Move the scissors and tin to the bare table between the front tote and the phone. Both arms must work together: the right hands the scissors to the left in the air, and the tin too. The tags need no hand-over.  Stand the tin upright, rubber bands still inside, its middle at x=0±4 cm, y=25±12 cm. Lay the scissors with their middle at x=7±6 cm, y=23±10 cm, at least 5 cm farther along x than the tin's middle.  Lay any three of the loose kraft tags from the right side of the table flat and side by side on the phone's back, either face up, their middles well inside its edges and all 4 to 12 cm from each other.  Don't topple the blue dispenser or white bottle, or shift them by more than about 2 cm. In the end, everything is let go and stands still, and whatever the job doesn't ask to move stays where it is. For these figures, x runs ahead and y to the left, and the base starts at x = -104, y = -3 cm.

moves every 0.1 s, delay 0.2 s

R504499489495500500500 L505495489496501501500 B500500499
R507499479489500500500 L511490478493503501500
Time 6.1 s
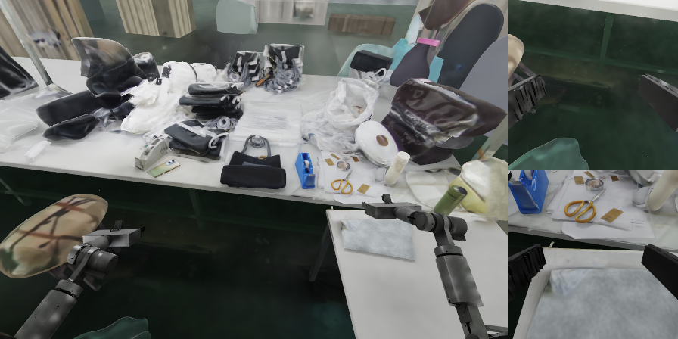C543 R630705417503566575600497499096e631669280 L370723401503568574600495500096e364673263 E500543

R512497467483500500500 L518484466490505502500
R516495457478500501500 L522480456486506503500
R518494454475500501500 L525477453485506502500
R519493451474500500500 L526475451484507502500
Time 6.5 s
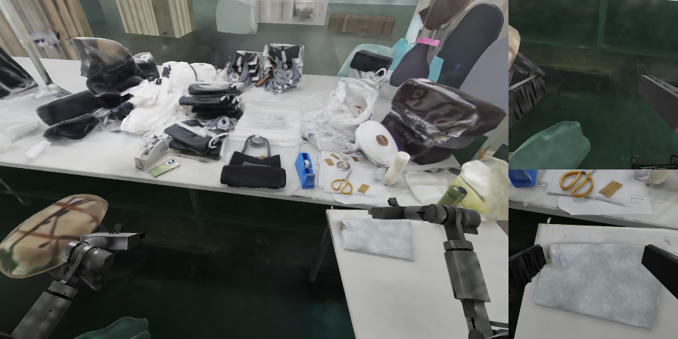C543 R632705407502578562600498500096e634669282 L374719391504576565600498496096e362673261 E500543

R518492454476500500500 L526476452485507503500
R517494458478500500500 L525477455486506503500
R514495466482500500500 L521481464489505502500
R511496473485499500500 L517484472491504501500
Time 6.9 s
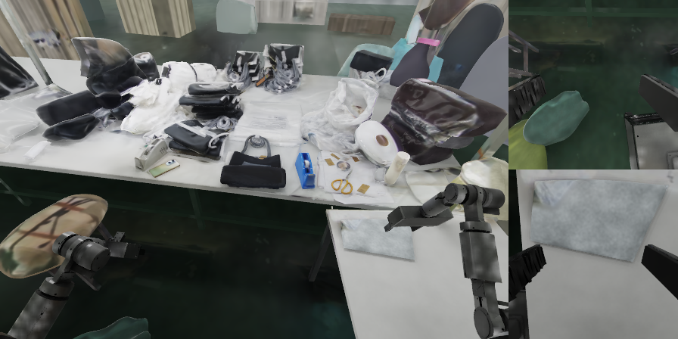C543 R641703382500598522600500500096e641664293 L386708365506591540599500486096e365673264 E500543

R507498481490499500500 L512489480493503501500
R505499488494500500500 L508492489497502500500
R502500494 L504497494
Le506500499
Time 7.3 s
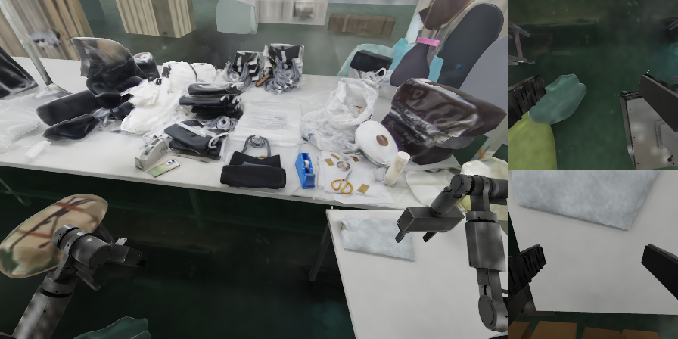C543 R645701371500600502600500501096e645661298 L392702354505596528598500480096e370673268 E500543

Le506500500
hold
hold
B505501500
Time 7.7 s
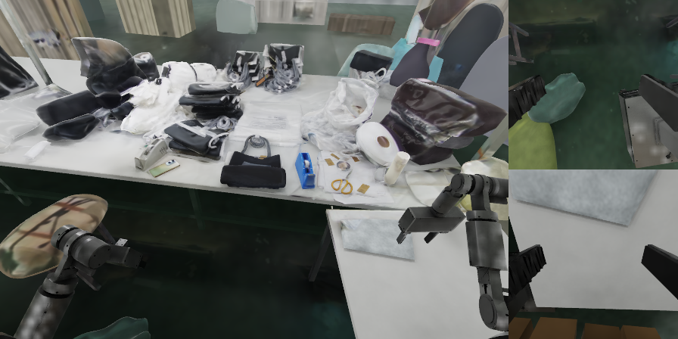C543 R645701370500600500600500501096e645661298 L393702353506596527598500480096e372673267 E500543

B510501499
B515502499
B519503499
B520503500
B521504500
B521504499
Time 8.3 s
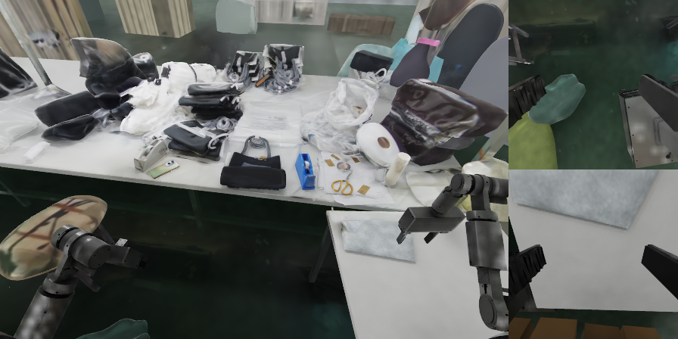C543 R645701370500600500600500501096e645661298 L393702353506596527598500480096e372673267 E500543

B521504499
B522504499
B522504500
B522504500
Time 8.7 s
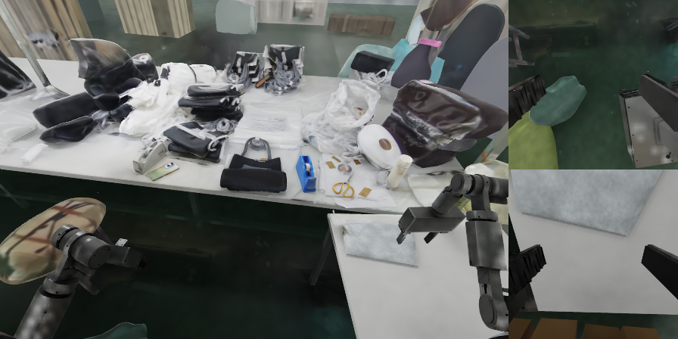C543 R649701372500600500600500503096e650661300 L397701351505596527598500481096e377673265 E500543

B522504499
B521504499
B521504499
B521504500
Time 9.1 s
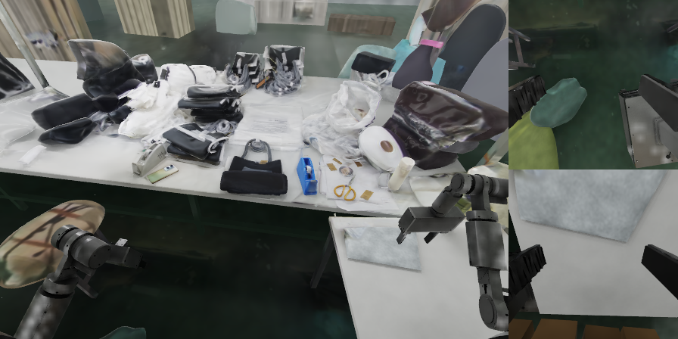C543 R645699370500600500600500502096e646658298 L393699350506596527598500481096e373671264 E500543

B521504500
B522504499
B522504499
B522504499
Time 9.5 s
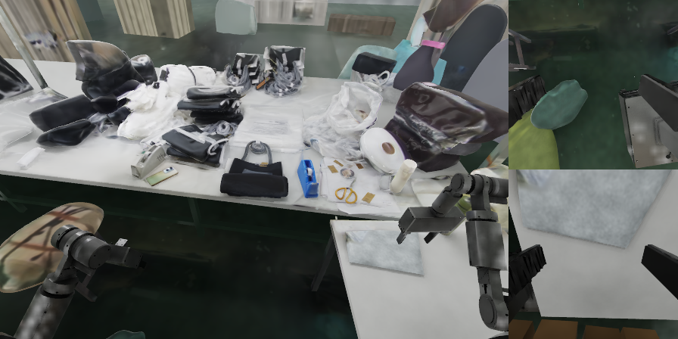C543 R648707370500600500600500502096e650666298 L396707348505596527598500481096e377678263 E500543

B522504499
B521504500
B521504500
B521504499
